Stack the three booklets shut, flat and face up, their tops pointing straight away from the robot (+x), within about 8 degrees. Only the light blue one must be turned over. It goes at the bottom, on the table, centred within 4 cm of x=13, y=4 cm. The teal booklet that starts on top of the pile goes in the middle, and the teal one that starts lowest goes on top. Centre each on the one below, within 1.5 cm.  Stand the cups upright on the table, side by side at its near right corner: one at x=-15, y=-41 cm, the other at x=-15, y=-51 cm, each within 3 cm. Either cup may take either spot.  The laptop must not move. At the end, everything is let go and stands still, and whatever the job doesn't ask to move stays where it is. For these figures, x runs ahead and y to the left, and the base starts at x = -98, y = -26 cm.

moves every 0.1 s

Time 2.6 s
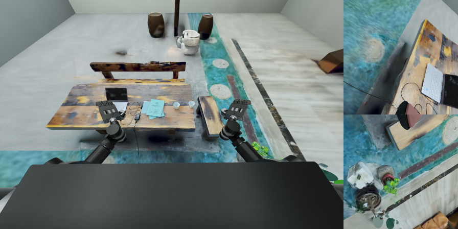C557 R625695375490565575599502511117e618649258 L379694376520564575597494478122e377649259 E500558

B505501497
B509502498
B514504499
B518505500
B521506499
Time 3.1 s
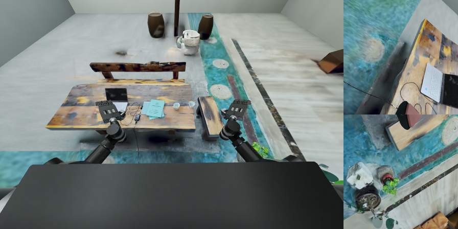C557 R625695375490565575599502511117e618649258 L379694376520564575597494478122e377649259 E500558

B522506499
B522507499
B522507499
B522507500
B522507500
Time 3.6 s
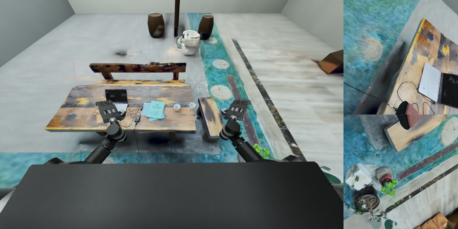C557 R625695375490565575599502511117e618649258 L379694376520564575597494478122e377649259 E500558

B522507499
B522507499
B522507500
B522507500
B522507499
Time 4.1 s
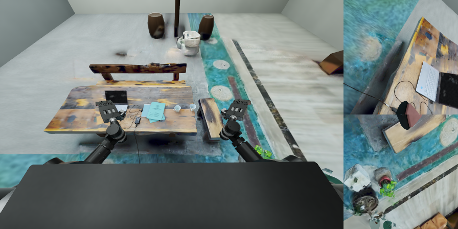C557 R625695375490565575599502511117e618649258 L379694376520564575597494478122e377649259 E500558

B523507499
B523507499
B523507500
B522507500
B522507499
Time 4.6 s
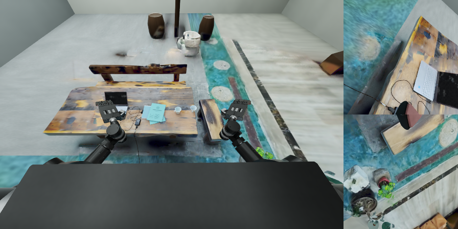C557 R625695375490565575599502511117e618649258 L379694376520564575597494478122e377649259 E500558

B522507499
B522507500
B522507500
B522508499
B522508499
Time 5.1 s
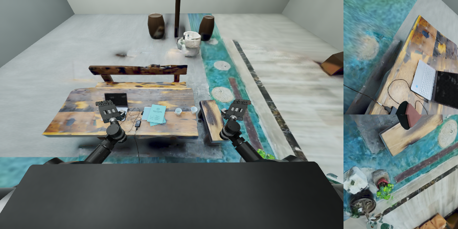C557 R625695375490565575599502511117e618649258 L379694376520564575597494478122e377649259 E500558

B522508499
B522507500
B522507500
B522507499
B522507499
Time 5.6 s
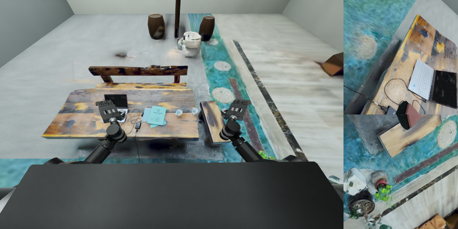C557 R625695375490565575599502511117e618649258 L379694376520564575597494478122e377649259 E500558

B523507500
B523507499
B523507499
B522507499
B522507499
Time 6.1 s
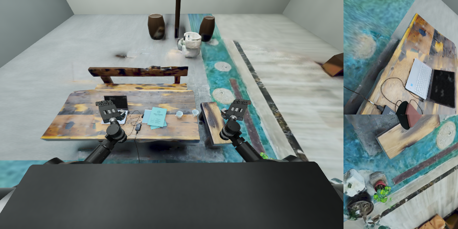C557 R625695375490565575599502511117e618649258 L379694376520564575597494478122e377649259 E500558

B522507499
B522507500
B522507500
B522507499
B522507499
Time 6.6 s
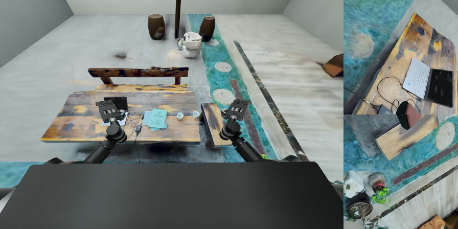C557 R625695375490565575599502511117e618649258 L379694376520564575597494478122e377649259 E500558

B522507500
B522507500
B522507499
B522507499
B522507500
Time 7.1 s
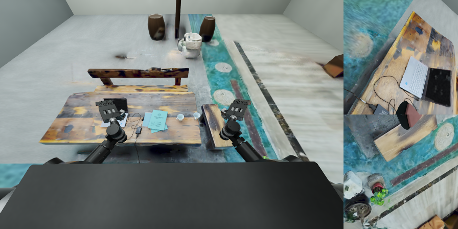C557 R625695375490565575599502511117e618649258 L379694376520564575597494478122e377649259 E500558

B522507499
B522507499
B522508500
B522508500
B523508499
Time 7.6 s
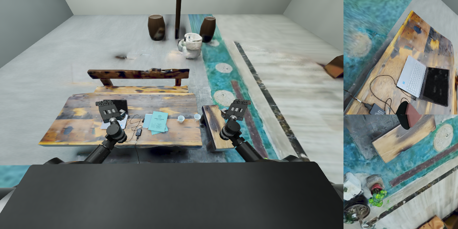C557 R625695375490565575599502511117e618649258 L379694376520564575597494478122e377649259 E500558

B523507499
B523507499
B522507500
B522507500
B522507500
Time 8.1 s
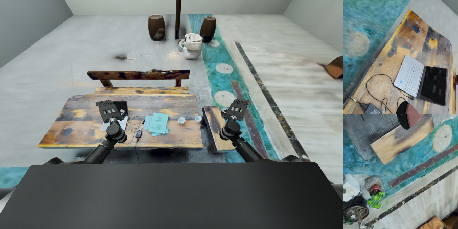C557 R625695375490565575599502511117e618649258 L379694376520564575597494478122e377649259 E500558

B522507499
B522507499
B522507499
B522507499
B522507500
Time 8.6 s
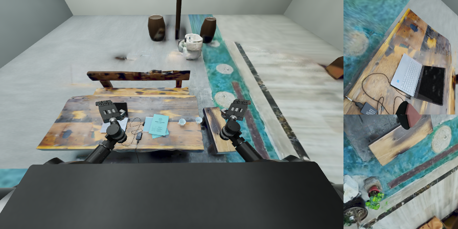C557 R625695375490565575599502511117e618649258 L379694376520564575597494478122e377649259 E500558

B522507500
B522507499
B522507499
B522507500
B522507500
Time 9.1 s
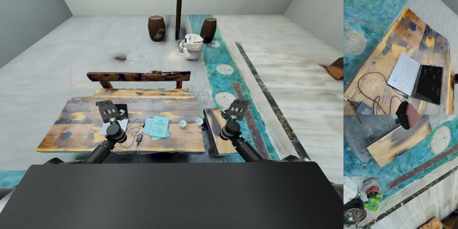C557 R625695375490565575599502511117e618649258 L379694376520564575597494478122e377649259 E500558

B522507499
B523507499
B523508499
B523508499
B522508500
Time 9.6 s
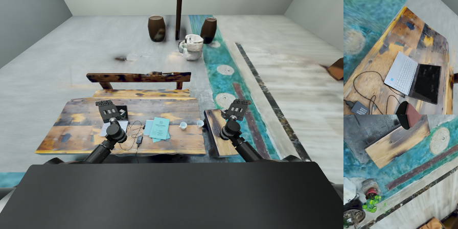C557 R625695375490565575599502511117e618649258 L379694376520564575597494478122e377649259 E500558

B522507500
B522507499
B522507499
B522507500
B522507500
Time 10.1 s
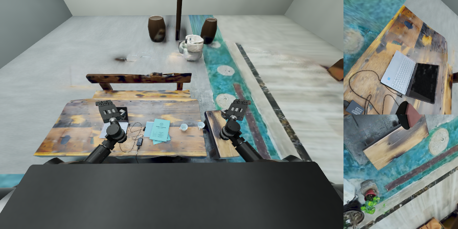C557 R625695375490565575599502511117e618649258 L379694376520564575597494478122e377649259 E500558

B522507500
B522507499
B522507499
B522507500
B522507499
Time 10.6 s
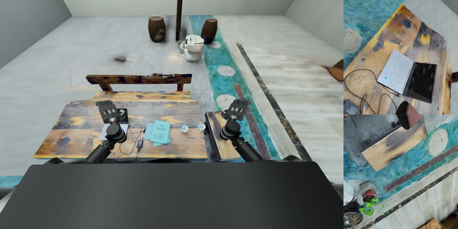C557 R625695375490565575599502511117e618649258 L379694376520564575597494478122e377649259 E500558

B522507499
B522507500
B522507499
B523507499
B523507500
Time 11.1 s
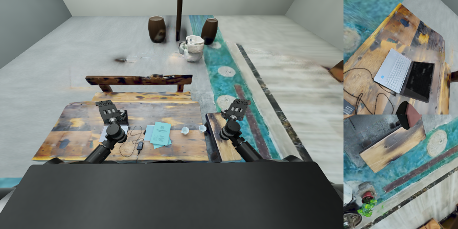C557 R625695375490565575599502511117e618649258 L379694376520564575597494478122e377649259 E500558

B523507500
B522507499
B522507499
B522507499
B522508500
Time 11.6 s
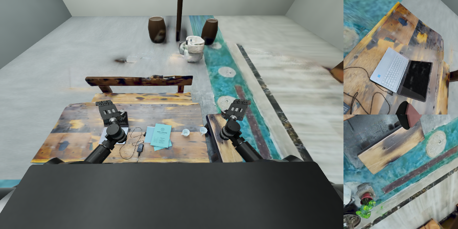C557 R625695375490565575599502511117e618649258 L379694376520564575597494478122e377649259 E500558

B522508500
B522508499
B522507499
B522507500
B522507499
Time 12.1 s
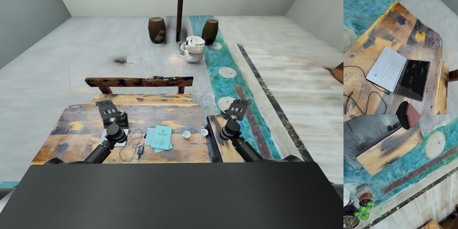C557 R625695375490565575599502511117e618649258 L379694376520564575597494478122e377649259 E500558

B522507499
B522507499
B522507500
B522507500
B522507500
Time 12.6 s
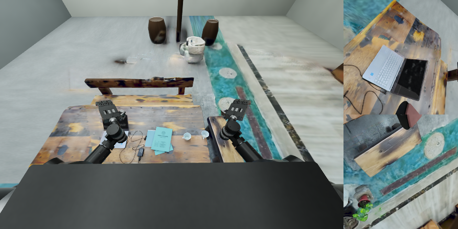C557 R625695375490565575599502511117e618649258 L379694376520564575597494478122e377649259 E500558

B522507499
B522507499
B523507500
B523507500
B523507499
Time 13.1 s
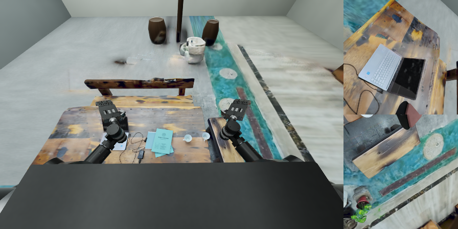C557 R625695375490565575599502511117e618649258 L379694376520564575597494478122e377649259 E500558

B522507499
B522507499
B522507499
B522507499
B522508500
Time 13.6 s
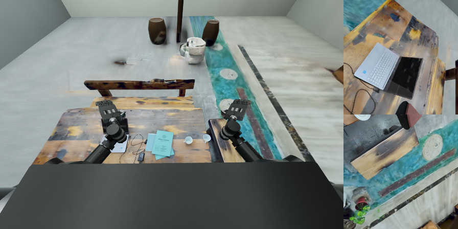C557 R625695375490565575599502511117e618649258 L379694376520564575597494478122e377649259 E500558

B522508500
B522508499
B522507499
B522507500
B522507500
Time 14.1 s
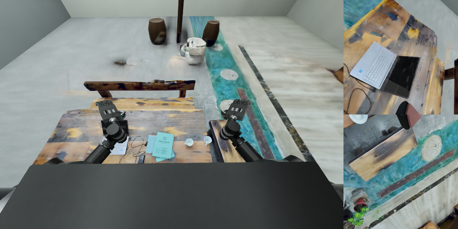C557 R625695375490565575599502511117e618649258 L379694376520564575597494478122e377649259 E500558

B518506499
B513505499
B508503500
B505503500
hold
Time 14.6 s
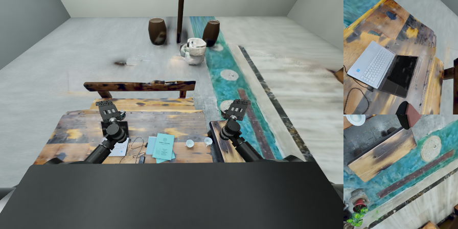C557 R625695375490565575599502511117e618649258 L379694376520564575597494478122e378649260 E500558

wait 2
L502502502500499498500e502499503
L508507506500497494500e507498510
L517512510499494488500e515495520
L527515514498491482500e521492529
L538516518498489478500e527487536
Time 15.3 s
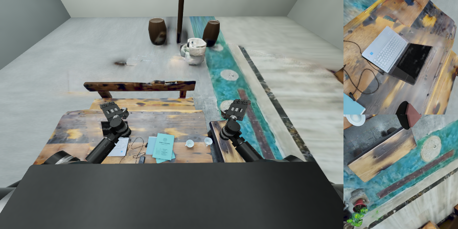C557 R625695375490565575599502511117e618649258 L388701381526560576595472490122e385646269 E500558

L548514518497487476500e532482541
L558510516496485474500e536476544
L567504513496483473500e539471544
L572497508494482474500e540466542
L575490502493483476500e540461538
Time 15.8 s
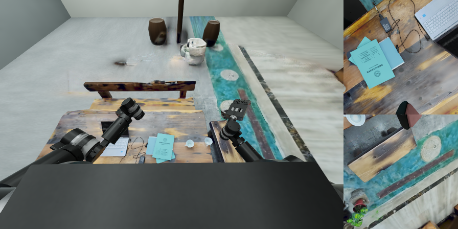C556 R625695375490565575599502511117e618649258 L419705386529554579571433520122e403633290 E500558

L576481497493483478500e539459533
L574478489491484481500e538458528
L568475484491484483500e536458523
L559473481491486487500e531462516
L550475480492489490500e527465512
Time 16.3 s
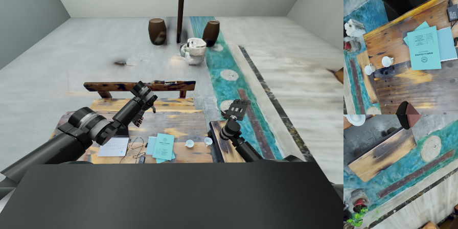C557 R625695375490565575599502511117e618649258 L459693377522559578530420552122e423610303 E500558

L539478482493490493500e521472507
L527485485494493495500e516479505
L515490492497497497500e508490501
L506496497e503498500
hold
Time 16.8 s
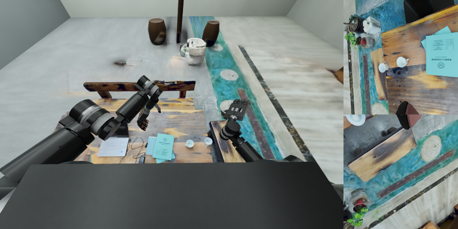C557 R625695375490565575599502511117e618649258 L469687372519563575520422560122e430602305 E500558

hold
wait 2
R498501499499499500500e500500500
R492504497497497499500e500500499
R484508495494495497500e499501498
R476510492492492496500e498501497
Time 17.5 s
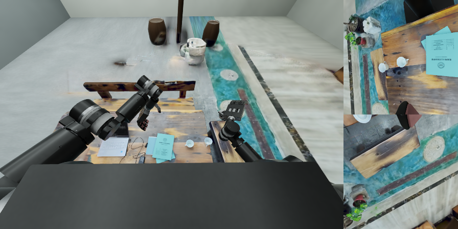C557 R622697373489569571599500515117e618649257 L469687372519563575520422560122e430602305 E500558

R469512489490489495500e499502495
R462514486488487493500e498502495
R457513485488485493500e498502495
R453513482488482492500e498502493
R451512480488480491500e499502492
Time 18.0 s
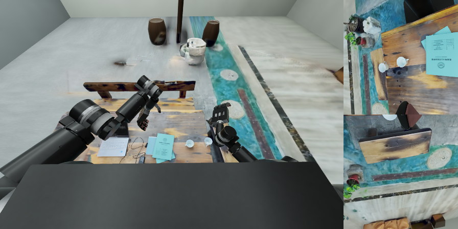C557 R598704365483587547588492546117e617650254 L469687372519563575520422560122e430602305 E500558

R448510478489479490500e498502493
R447507477491478490500e498502493
R447505475492477491500e499502492
R447502475494477491500e499502492
R448500475496477491500e498502493
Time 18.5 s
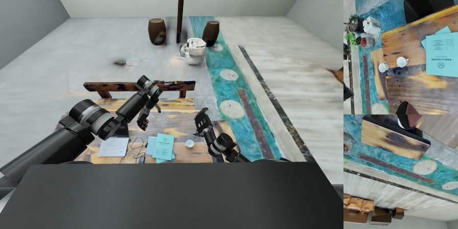C557 R571707353486595526561487578117e616651251 L469687372519563575520422559122e430602305 E500558

R450499474497478492500e498502494
R455497476498480493500e498501495
R459495478499482494500e498501495
R465495480500485496500e498501496
R471496483500488497500e499501496
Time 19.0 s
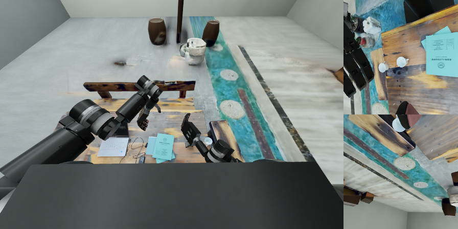C557 R546705340491598519524484596117e615651248 L469687372519563575520422559122e430602305 E500558

R480497487500491497500e499501497
R488498492501495499500e500500499
R496500497e500500500
hold
hold
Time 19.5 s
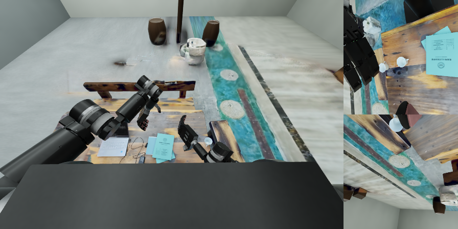C557 R542704337491598519517482597117e615652247 L469687372519563575520422559122e430602305 E500558

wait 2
R500505500 L500506500500500500495
R500511500 L500512500500500500495
R500513499 L500514500
R500513499 L500513500
R500513500e491502487 L500513499
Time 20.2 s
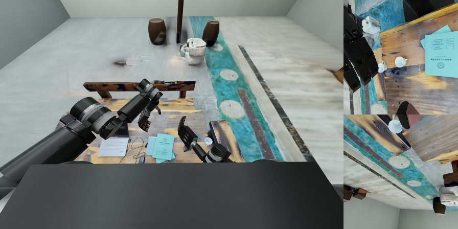C556 R542710338491598520517482597117e613652246 L469694372519563575520422560117e433599305 E500558

R500513500e490502486 L500513499
R500514498 L500513500
R500509499 L499509501
R500511500 L500511501
R500512500 L500513500
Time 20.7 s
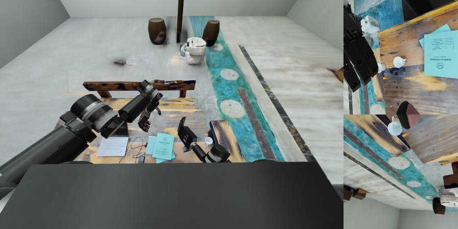C557 R542711337491598519517482597117e612652243 L469695372519563576520422560117e435596305 E500558

R500515500 L500516500
R500513500 L500514500
R500515500 L501516501
R500515500e497515494 L501516500
R500515500e497516494 L500516500
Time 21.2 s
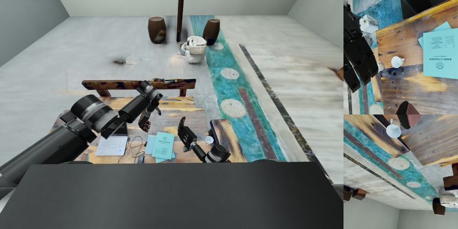C557 R541711338491598519517482597117e611652242 L469696372519562576520422559117e435597305 E500558

R501509499 L500510500e499515500
R500511500 L500511500
R500512500 L499513500
R500514500e501519500 L500515500e501518500
R500516500 L501517501
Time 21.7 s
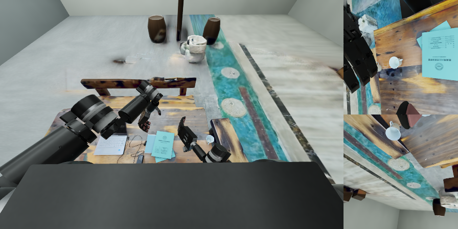C557 R542710337492598519517482597117e611652241 L469695372519563575520422560117e435597305 E500558

R500515500 L500516501
R500515500 L500515500
R500513500 L500515499
R500511500 L500512500501500501500
R500509500499500500495e501516501 L500510500
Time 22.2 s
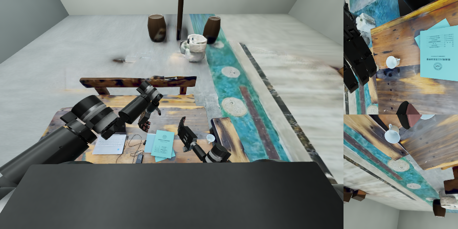C557 R541710337492598519517483597114e611652241 L468695372519562576521422559117e435598304 E500558

R500514500499500500495 L501515501
R500515500 L500517500e502511500
R500513500 L500514499
R500516500 L501516500
R500514500e502518500 L500515500e500517501
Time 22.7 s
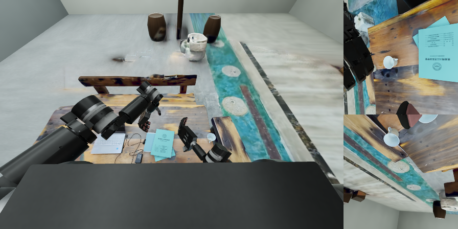C557 R541710337492598518517483597112e611652241 L468696372519562576521422559117e435598304 E500558

R500515500 L500516501
R500510500 L501511500
R500509500e502515501 L500510500e500514501
R500514500 L500515501
R500515500 L500516500
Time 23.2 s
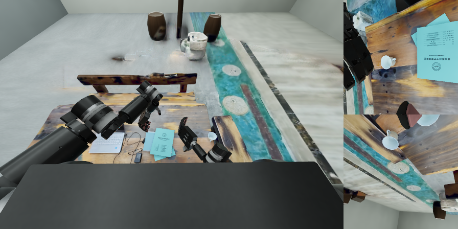C557 R541709337492598518517483597112e611652241 L468696372519562576521422559117e435598304 E500558

R500514500 L500514500
R500515500 L501516500
R500514500 L501515500
R500514500 L500515500
R501512500 L500512501
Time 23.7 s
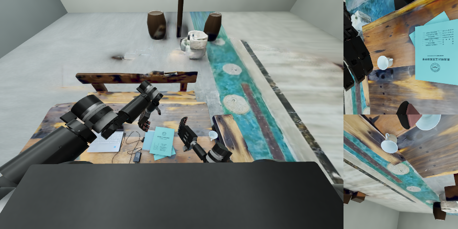C557 R541708337492598518517483597112e611652241 L468695372519562576521422559117e435598304 E500558

R501510500 L500511500
R500512500 L500513500
R500514500e501518501 L500515500e499518501
R500515500 L501516500
R500515500 L500516500
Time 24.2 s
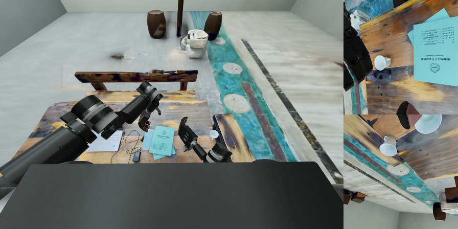C557 R542709337492598518517483597112e611652241 L468696372519562576521422559117e435598304 E500558

R500513500e501517502 L500515500
R500515500 L501516501
R500511500 L500511500
R500511500 L500511500
R500512500 L500513500
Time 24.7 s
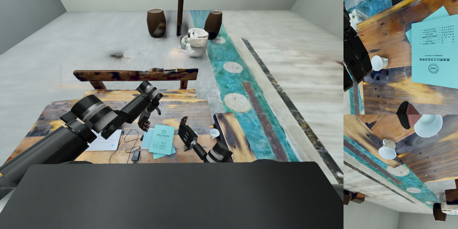C557 R542708338492598518517483597112e611653242 L468695372519562576521422559117e435598305 E500558

R500515500 L500516500
R500514499 L500515500
R500515500 L501516501
R500514500 L500515500
R500515500e500516501 L500515500
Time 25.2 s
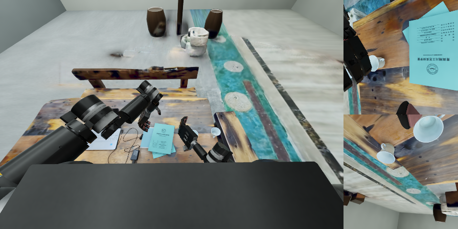C557 R542707338492598518517483597112e612652242 L468695372519562576521422559117e435598305 E500558

R500509500 L500510500
R500511500500500500495 L500512500
R500512500500500500495 L500513500
R500515500 L501516500
R500515500 L501516500
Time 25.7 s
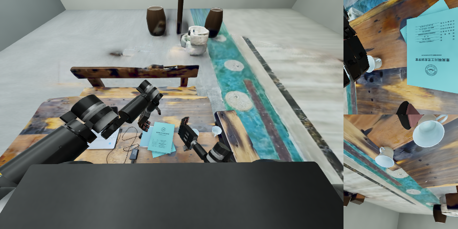C557 R542707338492598518517483597107e612652242 L468695372519562576521422559117e435598305 E500558

R500515500 L500516500
R499513499e500517500 L500514500
R500514500 L500515501
R500511501 L500511500
R500509500e501513501 L500509499
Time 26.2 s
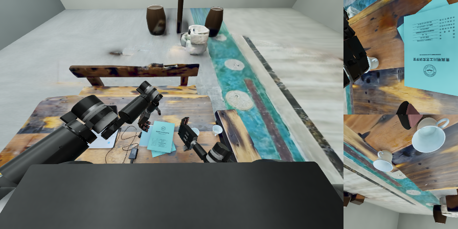C557 R542707338492598518517483597107e611652242 L468696372519562576521422559117e435598304 E500558

R500509499e501513500 L500510500
R500510500 L500511501
R500508500 L500509500
R500509500 L501509500
R500506500 L500507500
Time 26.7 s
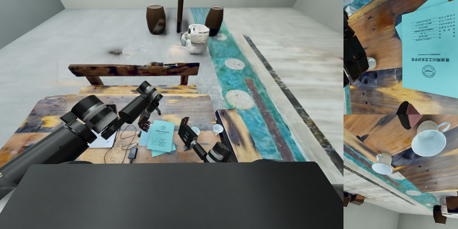C557 R542707338492598518517483597107e612652242 L468696372519562576521422559117e435598304 E500558

R500506500 L500507500
R500507500 L501507501
R500505500 L501505500
R500505500 L500505500
R500506500e500507500 L500506500
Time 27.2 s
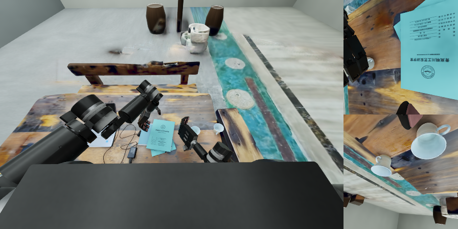C557 R542706338492598518517483597107e612652242 L468695372519562576521422559117e435598305 E500558

R500504500 L500504500
R500503500 L500504500
R500503500 L500504500
R500503499 L501504500
R500503499 L501503500
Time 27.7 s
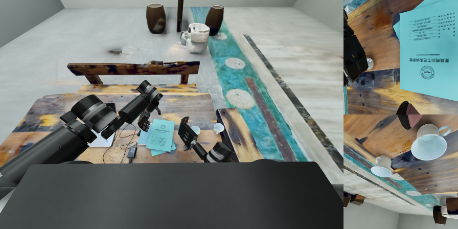C557 R542706337492598518517483597107e612652242 L468695372519562576521422559117e435598305 E500558

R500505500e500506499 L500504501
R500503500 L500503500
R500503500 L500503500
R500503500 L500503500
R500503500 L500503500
